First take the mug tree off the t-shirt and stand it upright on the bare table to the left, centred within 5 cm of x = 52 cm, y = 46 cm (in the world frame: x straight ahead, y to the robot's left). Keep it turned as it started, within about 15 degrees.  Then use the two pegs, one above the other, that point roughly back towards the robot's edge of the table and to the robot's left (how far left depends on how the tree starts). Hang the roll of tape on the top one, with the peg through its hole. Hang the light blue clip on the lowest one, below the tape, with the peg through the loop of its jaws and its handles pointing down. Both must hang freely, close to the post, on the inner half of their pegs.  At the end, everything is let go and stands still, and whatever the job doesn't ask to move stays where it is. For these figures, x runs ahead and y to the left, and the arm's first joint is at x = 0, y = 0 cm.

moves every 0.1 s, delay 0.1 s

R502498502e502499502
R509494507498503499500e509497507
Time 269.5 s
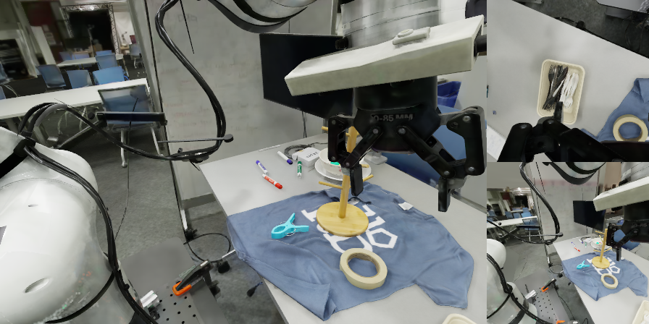C528 R542556310512597481430522568088e419471296

R519488517495506498500e520494516
R533482530493509496500e534491526
R544479545491511495500e549489537
R553481561490513495500e563491545
R557487578491515495500e575494550
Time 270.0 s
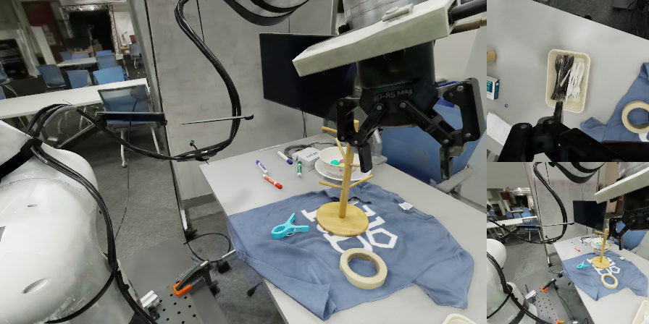C528 R549551321516596476437529572088e426470301

R558496595494516496500e585501553
R555506609498517496500e592509552
R549515620502517498500e596518549
R541520625507518499500e596526544
R532522625511519501500e594534539
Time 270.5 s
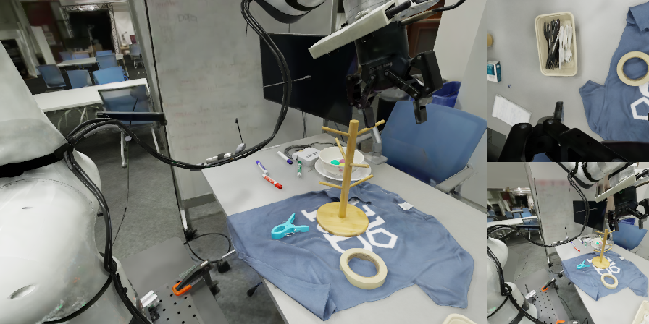C528 R565552361519594471452535581088e451470317

R524520619515521504500e589540532
R518515608517522506500e582544526
R515508594518522508500e574546520
R514503578518522509500e565545515
R513498562516520510500e555542511
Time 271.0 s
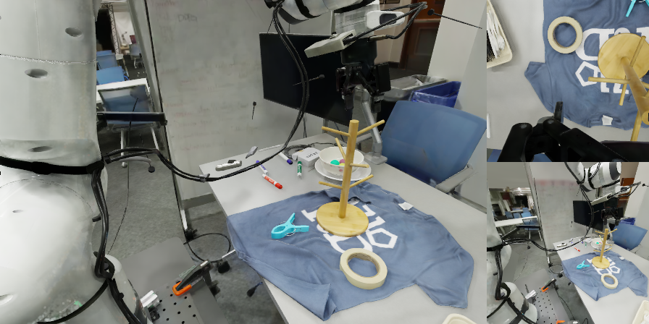C528 R568560405511598486472516595088e476481328

R512496544513517510500e544536508
R510495528509513508500e532528505
R508495514505508505500e520518503
R505495506502505503500
R503495501501503502500
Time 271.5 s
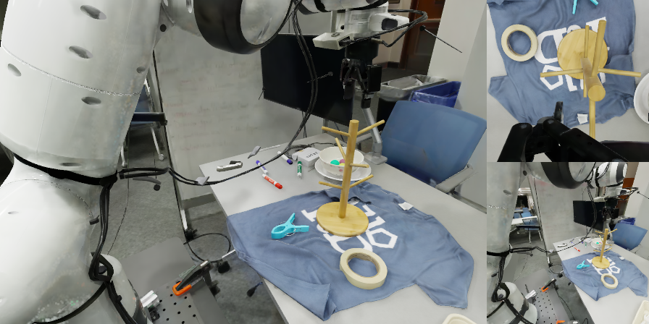C528 R571560419501600500487500599088e489491331

R501495499
R501496497
R500496497
R501497497
R501498499
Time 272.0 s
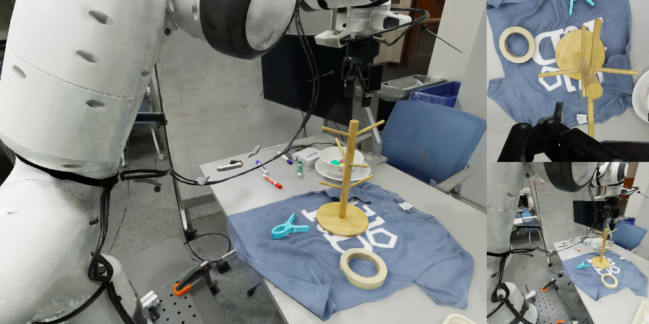C528 R571559420500600501489500599088e490492331

hold
hold
hold
hold
hold
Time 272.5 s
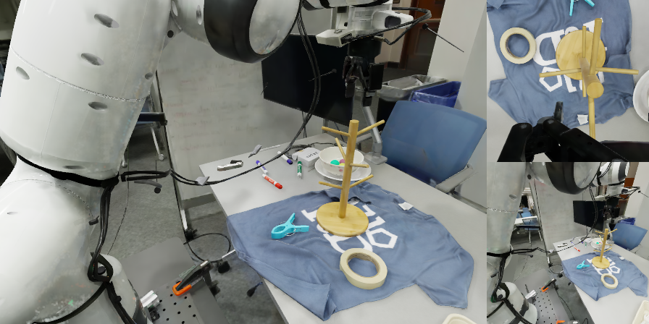C528 R571559419500600500489500599088e491493331

hold
R499515499499500500473
R499530498499499500473
R499536498500499500476
R500543499500499499475
R501545498501500498485
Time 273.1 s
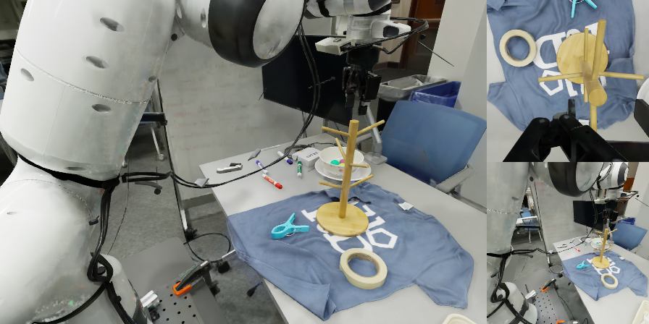C528 R571565419498600499488501599063e492494330

R501540497501500498488
R500534497501500498495
R501524497
R502517497
R502511497501500497500
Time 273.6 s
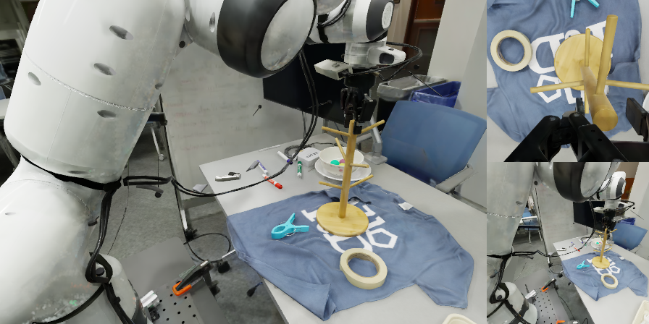C528 R570577419497600499488500599049e494496330

R502507497501500497500
R502505497
R502504497
R502504496500500497460
R501503495500500498460
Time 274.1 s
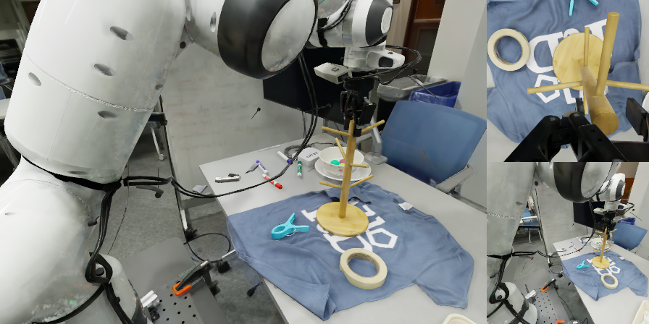C528 R571579420498600500488499599048e494496329

R500500495499500498460
R499497496499500499463
R498496498500500499473
R499496499500500499476
R499497499500500500476
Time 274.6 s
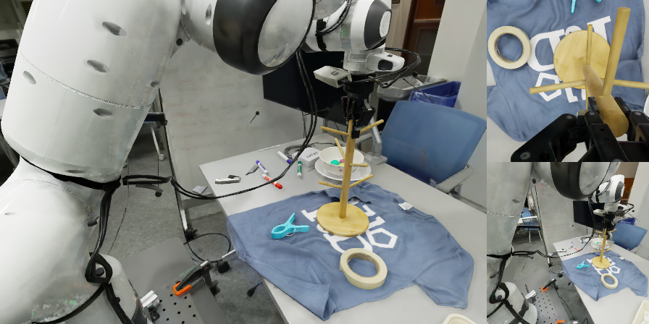C528 R571580419500600500488500599024e494495329

R500497499500501500476
R500497501
R500498502
R499498502
R499498502
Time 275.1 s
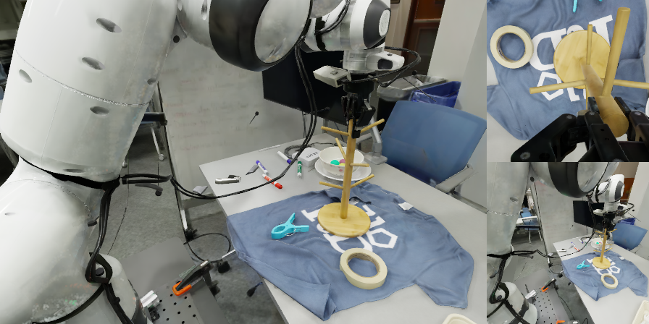C528 R571580418500600499488501599024e493494329

R499492502
R499486502
R500468502
R500452501
R499459501
R498472501
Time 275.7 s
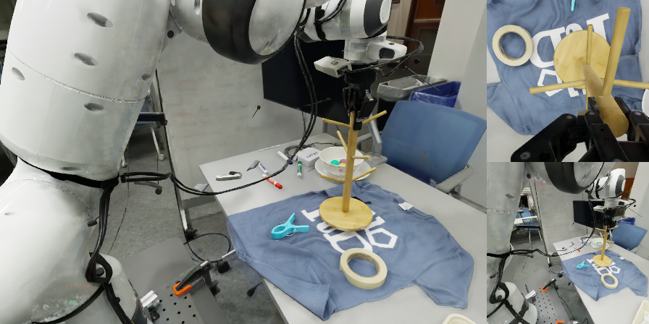C528 R572572418502600500490500600024e491492329

R497488502499498502490
R497498502499497503490
R498501502500497503490
R499501503500497503490
R500501503500498503490
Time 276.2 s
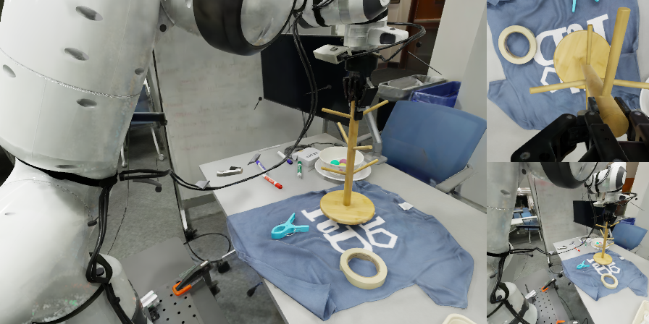C528 R571567418502600500490501599024e490491329

R501501504
R501501505
R501501504
R501501502
hold
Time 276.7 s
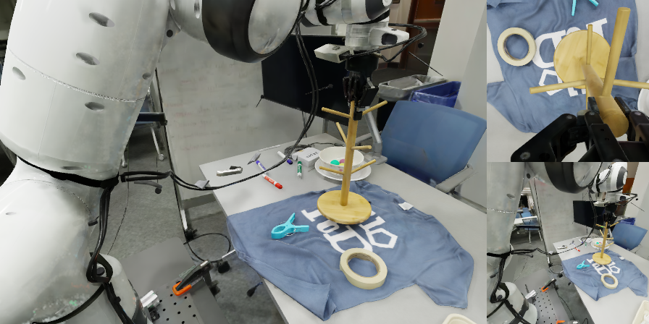C528 R571567419499600500488500599024e491492329

hold
hold
hold
R487498507
R475497515
R463496521
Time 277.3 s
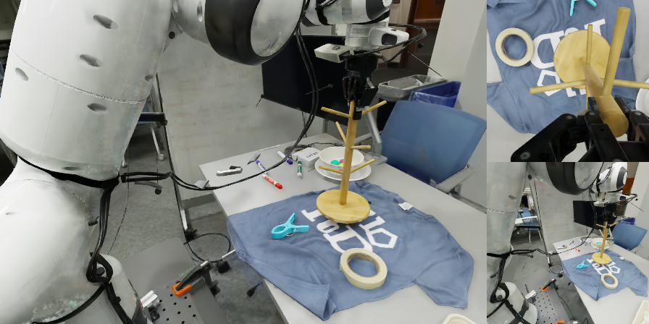C528 R570567420499600501488499599024e491493330

R465497517
R462498515
R462498513498503498490
R459498514498503498490
R466498509499503498490
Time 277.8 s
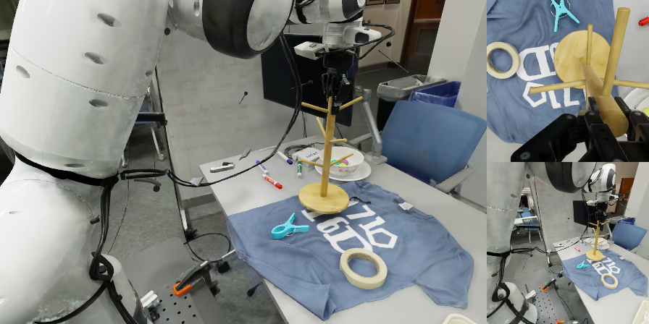C528 R558566430498600501486499599024e489491332

R465498510499503498490
R464499511499503498490
R461500515499504497490
R467500512500504497490
R466501513500503497490
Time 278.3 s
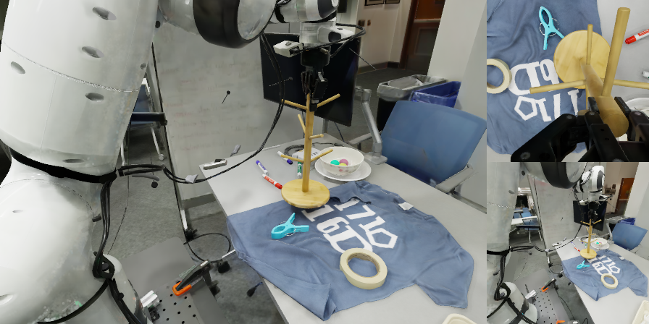C528 R544565438497600500486500599024e485489335

R466501514500503497490
R463501517500504497490
R469501514501504497490
R468501515501504497490
R467501516501503497490
